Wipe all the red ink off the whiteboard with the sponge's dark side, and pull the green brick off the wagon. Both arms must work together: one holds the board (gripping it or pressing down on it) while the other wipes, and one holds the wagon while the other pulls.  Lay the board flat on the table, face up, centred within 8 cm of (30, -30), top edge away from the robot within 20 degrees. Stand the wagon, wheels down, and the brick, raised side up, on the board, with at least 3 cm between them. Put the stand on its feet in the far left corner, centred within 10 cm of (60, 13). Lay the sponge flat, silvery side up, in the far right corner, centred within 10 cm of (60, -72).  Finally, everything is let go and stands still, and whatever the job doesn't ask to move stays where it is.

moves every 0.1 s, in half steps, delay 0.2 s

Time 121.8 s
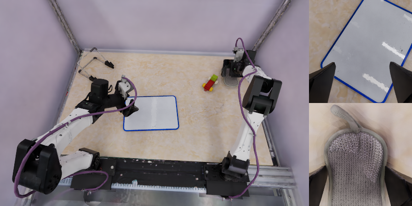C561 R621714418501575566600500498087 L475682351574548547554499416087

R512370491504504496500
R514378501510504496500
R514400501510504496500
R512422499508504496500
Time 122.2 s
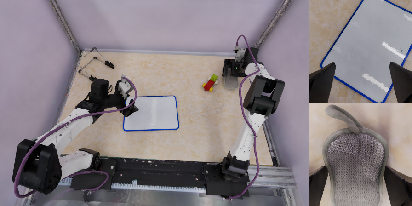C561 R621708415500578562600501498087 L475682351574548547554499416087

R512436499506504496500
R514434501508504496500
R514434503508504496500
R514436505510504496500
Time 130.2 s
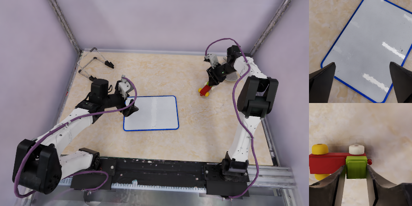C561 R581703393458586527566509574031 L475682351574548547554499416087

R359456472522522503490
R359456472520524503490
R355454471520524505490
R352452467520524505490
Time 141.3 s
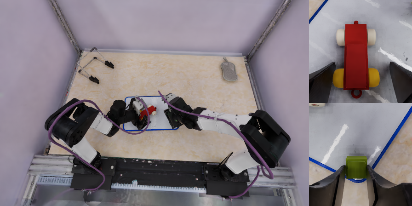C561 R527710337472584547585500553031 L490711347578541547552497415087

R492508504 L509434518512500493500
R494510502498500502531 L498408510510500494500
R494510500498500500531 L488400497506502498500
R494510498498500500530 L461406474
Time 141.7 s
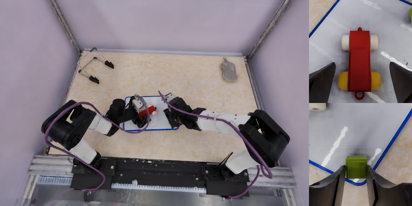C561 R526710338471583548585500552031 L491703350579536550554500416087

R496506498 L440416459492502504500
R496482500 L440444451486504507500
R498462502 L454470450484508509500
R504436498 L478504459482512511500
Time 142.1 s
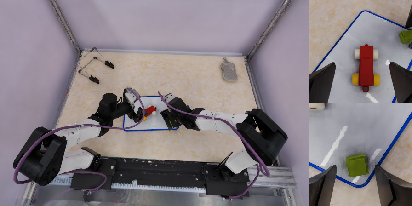C561 R526712338472583547585500552061 L485686349578530555557503418087

R510410498 L491522468484512511500
R530384491504500504514 L499522478488512509500
R553376482502500504514 L501510486496510504500
R571388471498498500519 L504500492500510502500
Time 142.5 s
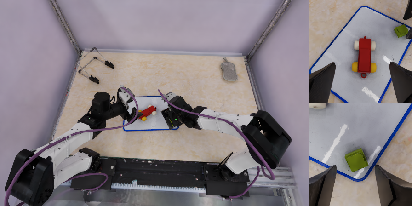C561 R527704338471583548585500552065 L480684345577536553557499418087

R577402468496498498510 L504498494502510502500
R561426469494494494510 L504496496502508502500
R547446470494492494500 L504496498
R529466477494492494500
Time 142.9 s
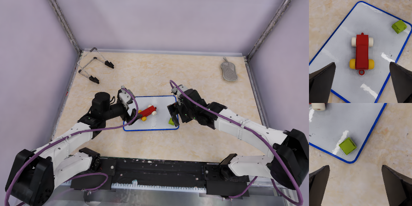C561 R536688336471581551587501549085 L480684344578537550554499416087

R517478483496492496500
R508480490498492498500
R504478496500494500500
R500476498502494500500
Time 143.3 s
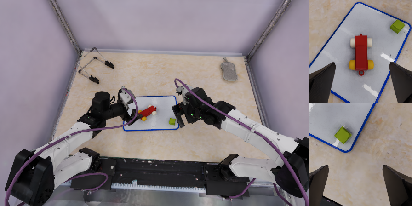C561 R540687333472583548587500550087 L481684344579537549553500415087

R500476500
R500478502
R500486500
R502494500
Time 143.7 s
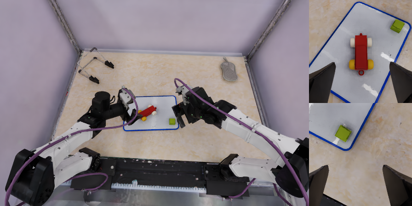C561 R540685333472583548586500551087 L481684344579537549553500415087

hold
hold
hold
hold
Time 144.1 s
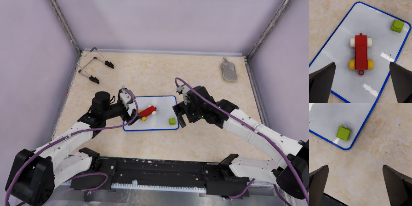C561 R540684333471583548585500552087 L481684344579537549553500415087

hold
hold
hold
hold
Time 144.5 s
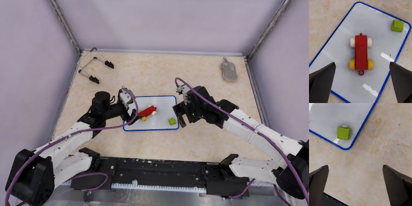C561 R540684333471583548585500552087 L481684344579537549553500415087

hold
hold
hold
hold
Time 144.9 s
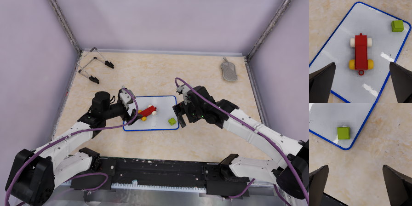C561 R540684333471583548585500552087 L481684344579537549553500415087

hold
hold
hold
hold
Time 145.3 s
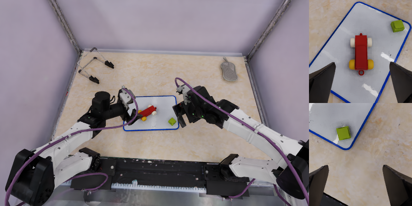C561 R540684333471583548585500552087 L481684344579537549553500415087

hold
hold
hold
hold
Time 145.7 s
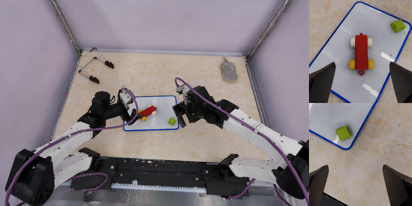C561 R540684333471583548585500552087 L481684344579537549553500415087

hold
hold
hold
hold
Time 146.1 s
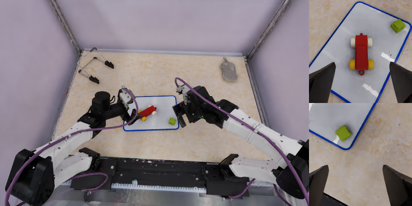C561 R540684333471583548585500552087 L480684344579537549553500415087

hold
hold
hold
hold
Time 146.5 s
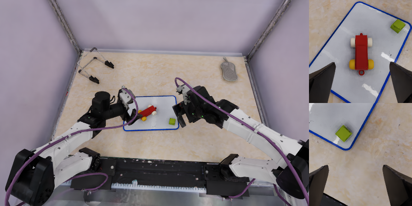C561 R540684333471583548585500552087 L481684344579537549553500415087

hold
hold
hold
hold
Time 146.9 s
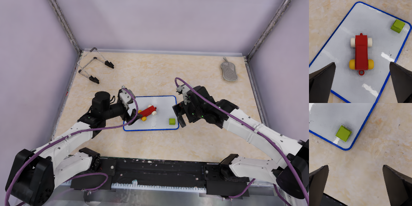C561 R540684333471583548585500552087 L481684344579537549553500415087

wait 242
R486516505
R474534509
R453564516500500500490
R437588523500500502490
R433596521500500502487
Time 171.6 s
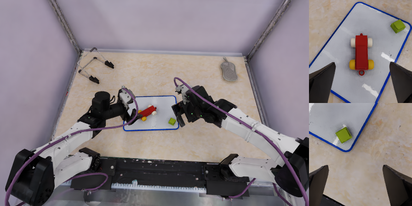C561 R538687335471583547585500552085 L481684344579537550553500415087

R437592525504502504493
R451566524508504506493
R461548522510504508500
R475524515510504508500
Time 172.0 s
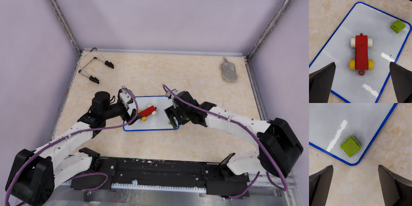C561 R530703336473586543585500553071 L481684344579537550553500415087

R482510509508504506500
R490504502506502504500
R494504498
R496506496
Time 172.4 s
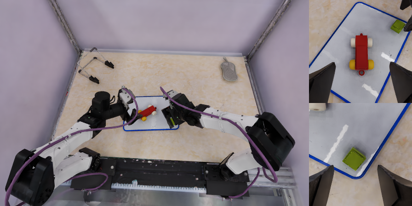C561 R528705339471584546585501552069 L481684344579537550553500415087

R498508494
R500508494
R500506494
R502504498
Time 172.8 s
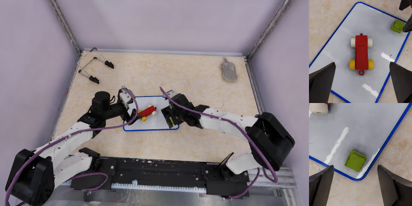C561 R527706339470583548585501552069 L481684344579537550553500415087

hold
hold
hold
hold
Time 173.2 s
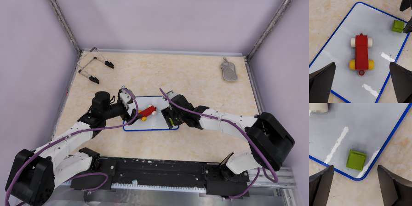C561 R527706338471583548585500552069 L481684344579537550553500415087

hold
hold
hold
hold
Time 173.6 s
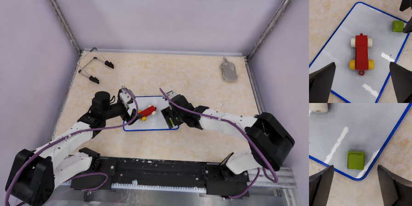C561 R527706338471583548585500552069 L481684344579537550553500415087

hold
hold
hold
hold
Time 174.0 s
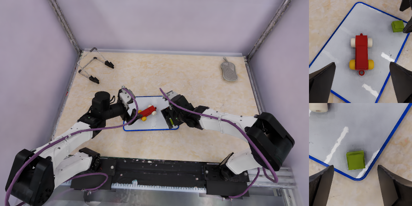C561 R527706338471583548585500552069 L481684344579537550553500415087

hold
hold
hold
hold
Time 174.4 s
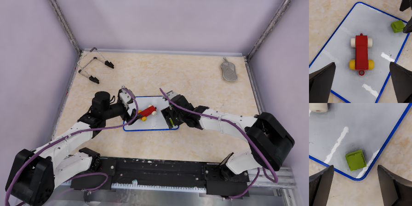C561 R527706338471583548585500552069 L481684344579537550553500415087

hold
hold
hold
hold
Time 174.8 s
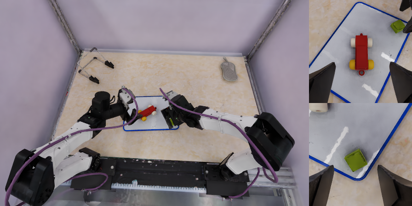C561 R527706338471583548585500552069 L481684344579537550553500415087

hold
hold
hold
hold
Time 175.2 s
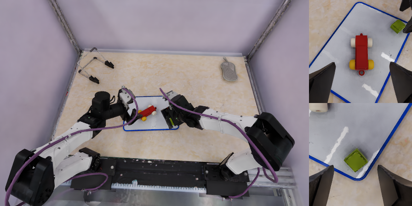C561 R527706338471583548585500552069 L481684344579537550553500415087

hold
hold
hold
hold
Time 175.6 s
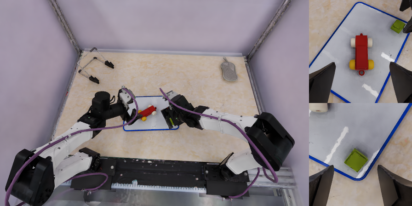C561 R527706338471583548585500552069 L481684344579537550553500415087

hold
hold
hold
hold
